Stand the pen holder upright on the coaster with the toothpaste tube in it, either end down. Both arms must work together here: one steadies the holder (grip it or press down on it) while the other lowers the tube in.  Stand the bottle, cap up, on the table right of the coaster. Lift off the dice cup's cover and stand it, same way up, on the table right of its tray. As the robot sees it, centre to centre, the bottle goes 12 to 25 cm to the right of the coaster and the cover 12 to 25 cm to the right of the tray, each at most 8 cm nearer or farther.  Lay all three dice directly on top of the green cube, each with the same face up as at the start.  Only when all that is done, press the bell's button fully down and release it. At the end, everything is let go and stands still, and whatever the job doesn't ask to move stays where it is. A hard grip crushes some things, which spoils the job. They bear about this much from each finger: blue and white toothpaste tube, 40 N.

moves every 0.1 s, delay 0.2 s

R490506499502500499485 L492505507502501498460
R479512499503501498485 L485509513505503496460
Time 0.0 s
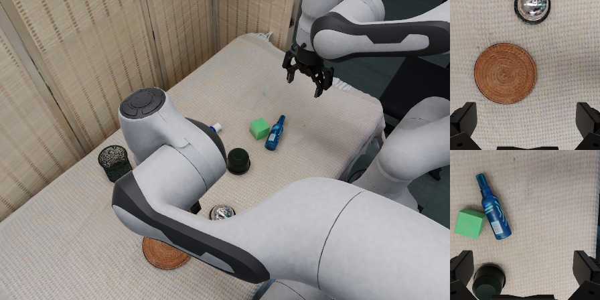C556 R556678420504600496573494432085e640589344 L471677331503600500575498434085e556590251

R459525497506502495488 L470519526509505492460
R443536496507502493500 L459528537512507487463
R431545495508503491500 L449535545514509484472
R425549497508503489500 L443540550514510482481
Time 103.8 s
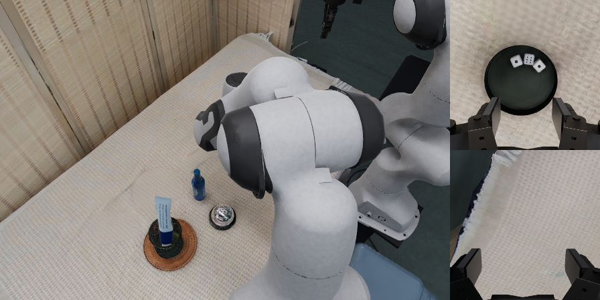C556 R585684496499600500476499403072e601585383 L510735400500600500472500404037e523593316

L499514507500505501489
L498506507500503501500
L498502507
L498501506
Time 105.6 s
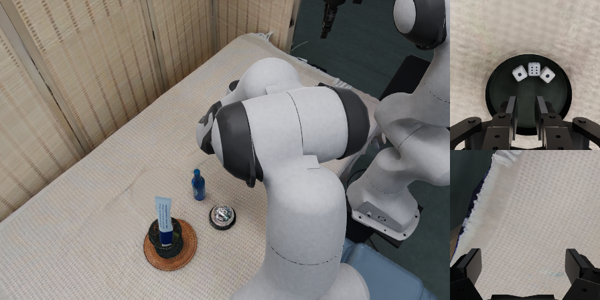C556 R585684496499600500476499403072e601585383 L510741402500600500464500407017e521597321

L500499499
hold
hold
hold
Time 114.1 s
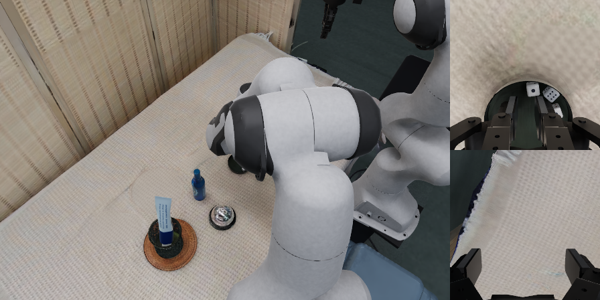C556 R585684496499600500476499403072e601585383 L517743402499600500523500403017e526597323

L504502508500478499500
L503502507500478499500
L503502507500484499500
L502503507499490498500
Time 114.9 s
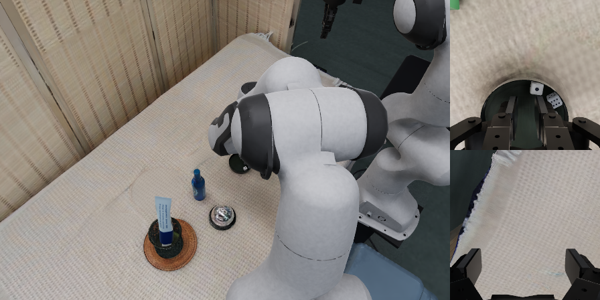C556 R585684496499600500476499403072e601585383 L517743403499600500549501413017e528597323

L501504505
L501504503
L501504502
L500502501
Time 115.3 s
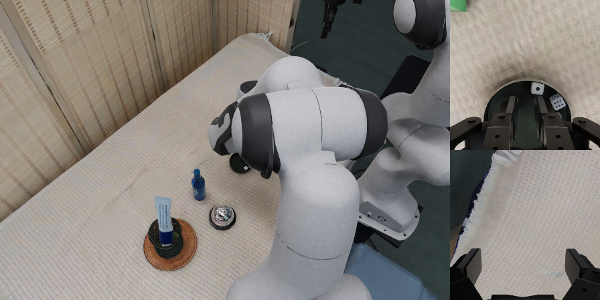C556 R585684496499600500476499403072e601585383 L518743404500600500551500414017e528598324

hold
hold
L499499499
hold
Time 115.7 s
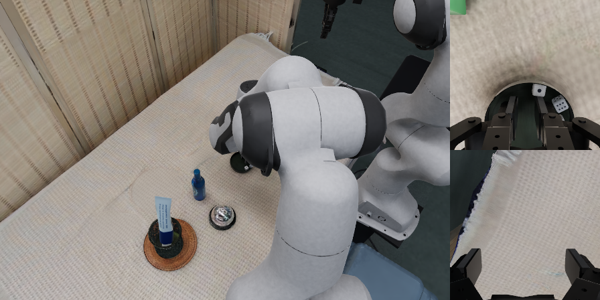C556 R585684496499600500476499403072e601585383 L518744405500600499551499414017e529599325

hold
hold
hold
hold
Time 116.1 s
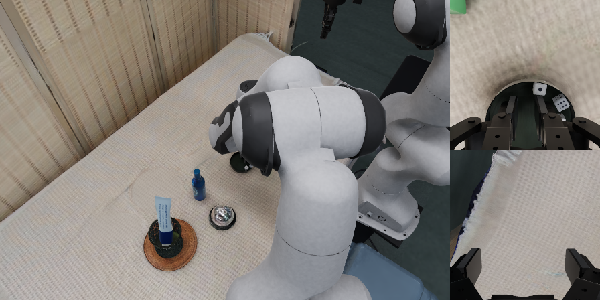C556 R585684496499600500476499403072e601585383 L518744405500600499550499414017e528599325

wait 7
L495499496500503500500
L489499494500506500500
L483499490500506500500
L480498488501506500500
L480498486501504500500
L482497486
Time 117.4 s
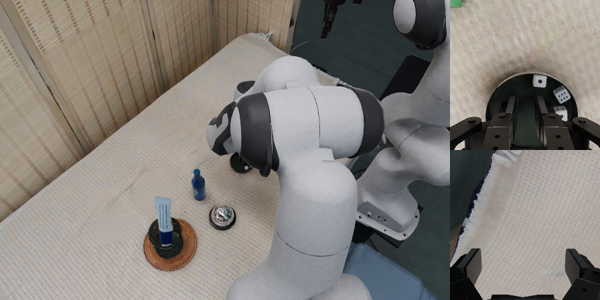C556 R585684496499600500476499403072e601585383 L514744403500600499546499411017e527599324

L486497489
L489497491
L491497494
L491498495
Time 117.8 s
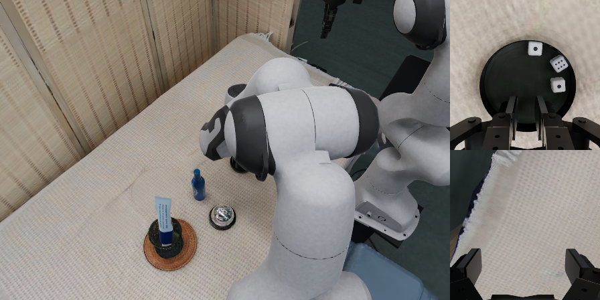C556 R585684496499600500476499403072e601585383 L510744399501600498544498410017e525598323

L491498496
L490499496
L489499496
L489499496
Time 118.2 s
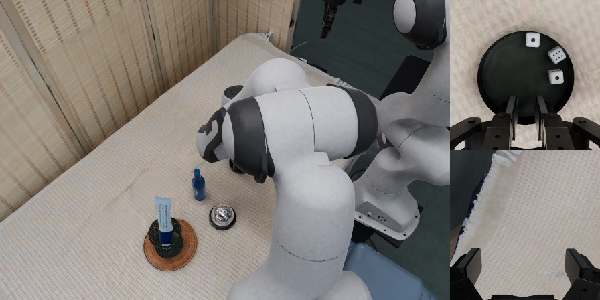C556 R585684496499600500476499403072e601585383 L508744398501600498544497410017e525597322

L492498497
L494498498
L499499501
L502499502
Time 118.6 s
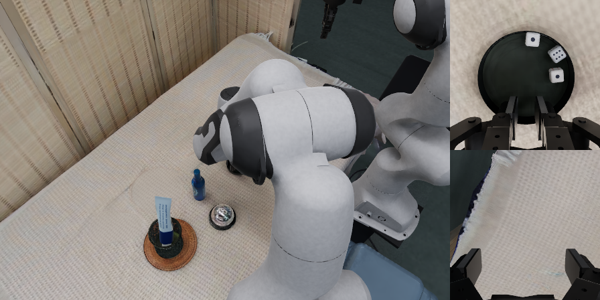C556 R585684496499600500476499403072e601585383 L505744397501600498544497410017e524597322

L505499504
L508499505
L508499506
L508499506
L506499506
L504499505
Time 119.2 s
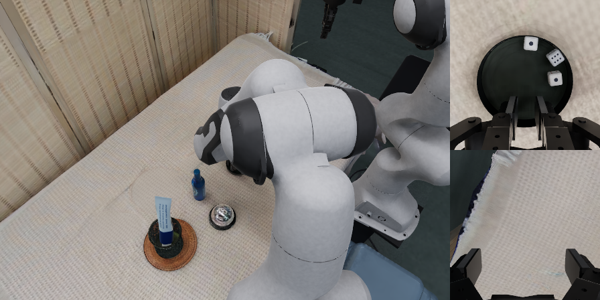C556 R585684496499600500476499403072e601585383 L507744397501600498543497410017e524597322

L503499505502498501500
L503499505502498501500
L503499505502498501500
L503499504
L502500503
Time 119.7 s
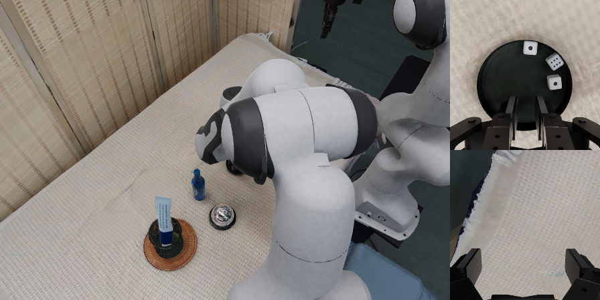C556 R585684496499600500476499403072e601585383 L507744398501600498543498410017e525597322

hold
hold
hold
hold
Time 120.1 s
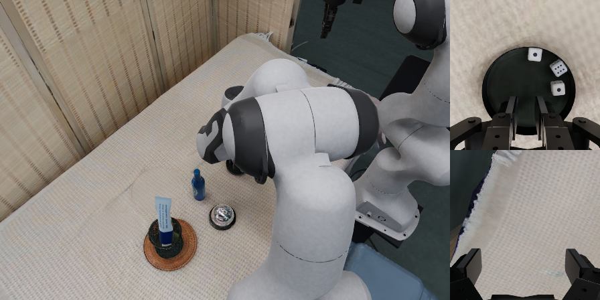C556 R585684496499600500476499403072e601585383 L508743399500600499545499411017e525597322

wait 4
L499500499500508500500
L500500500500514500500
L501500500500526500500
L501500501500536500500
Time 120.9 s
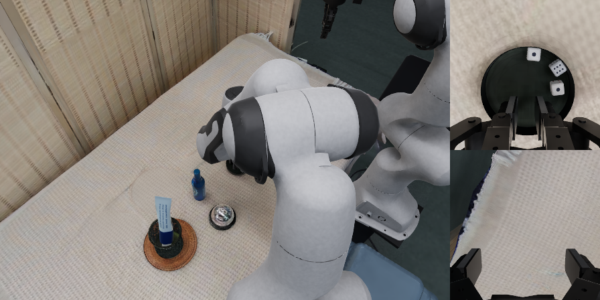C556 R585684496499600500476499403072e601585383 L508744398500600499541499409017e525597322

L500500501500542499500
L499500501500545499500
L499499501500546499500
L499499501500547499500
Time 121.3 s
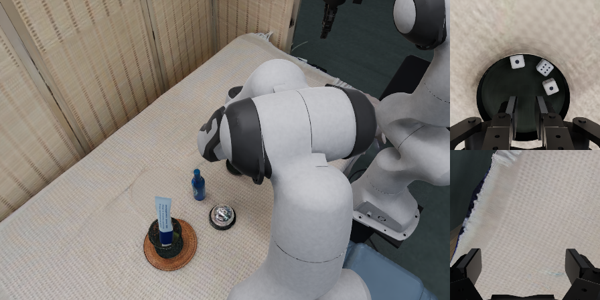C556 R585684496499600500476499403072e601585383 L510744399499600499506499400017e523597322

L499499502500547499500
L500499502500548499500
L499500502500545499500
L499500502500542499500
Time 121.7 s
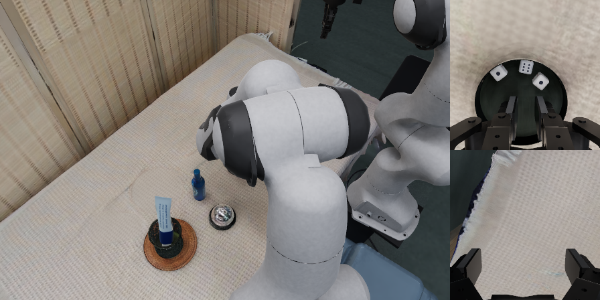C556 R585684496499600500476499403072e601585383 L510744399499600499461499408017e521597321

L499500500500531499500
L500501499500522499500
L501501497500513500500
L502501495500508500500
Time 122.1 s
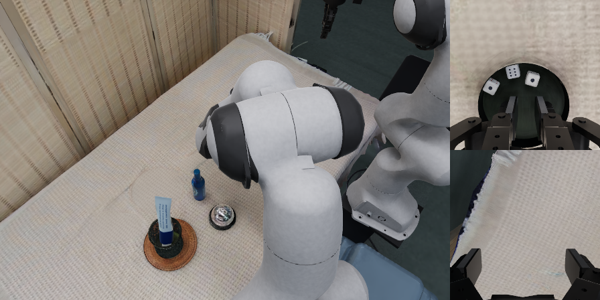C556 R585684496499600500476499403072e601585383 L511743399500600500433500426017e519597321

L502501494500505500500
L502500494500504499500
L501499495500503499500
L499498497
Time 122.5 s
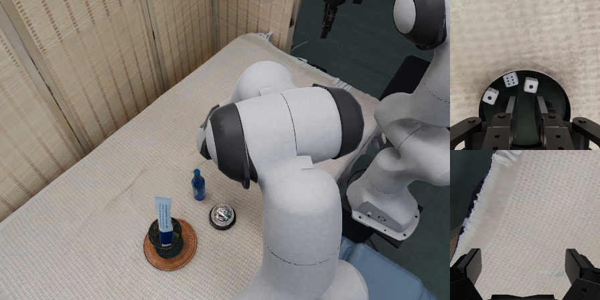C556 R585684496499600500476499403072e601585383 L512744398500600500429500429017e519597321

L498497498
L497496498
L497496498
L497496498
L498497498
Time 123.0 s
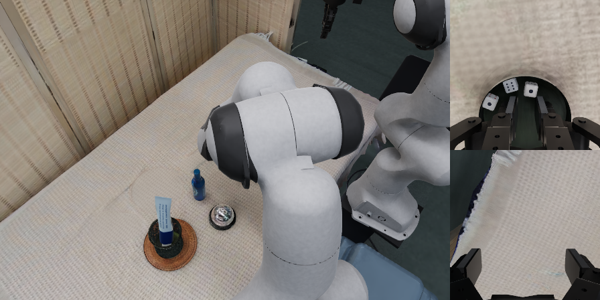C556 R585684496499600500476499403072e601585383 L513744397500600500429500430017e519597321

L499498499
hold
hold
hold
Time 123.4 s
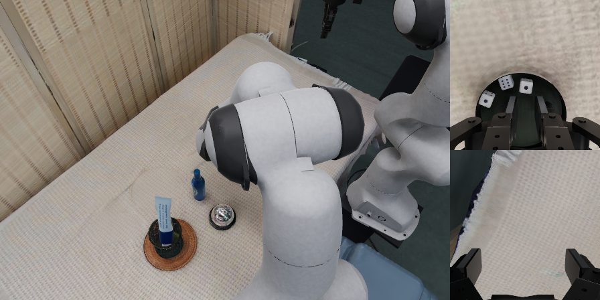C556 R585684496499600500476499403072e601585383 L512744397500600500427500431017e519596320

hold
hold
hold
hold
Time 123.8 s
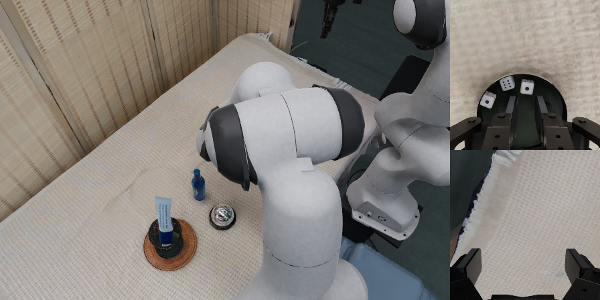C556 R585684496499600500476499403072e601585383 L512744397500600500428500431017e519596320

L501500498
L502500497
L503500496
L503500496
L504499496
L504499496
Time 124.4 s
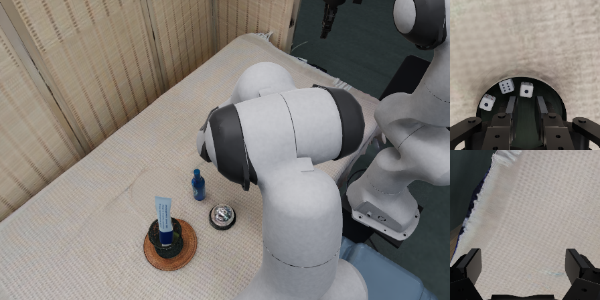C556 R585684496499600500476499403072e601585383 L513744396501600500428500431017e519596320

L503498497
L502498498
L502499500
L502499500
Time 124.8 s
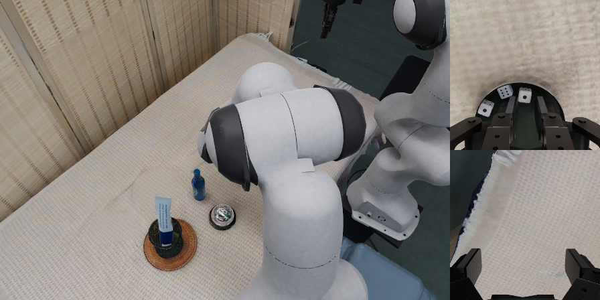C556 R585684496499600500476499403072e601585383 L513744395501600499427500431017e519596319

hold
hold
hold
hold
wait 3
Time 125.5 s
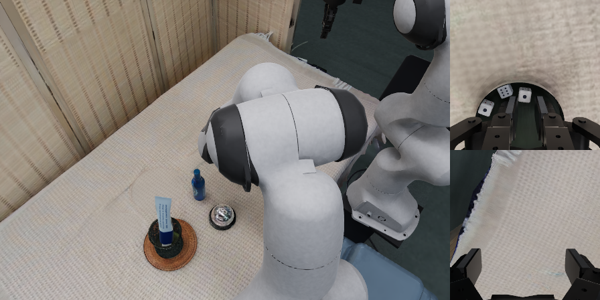C556 R585684496499600500476499403072e601585383 L514744395501600500427500431017e519596319

hold
hold
L497500499
L496500498
